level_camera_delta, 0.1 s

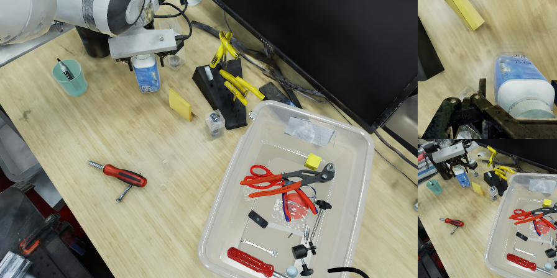R -159 709 576, 1 100 0, -99 1 -16, 75. Camera 813, 0 89 46, 100 0 0

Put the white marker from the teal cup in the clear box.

R499498501500500500501
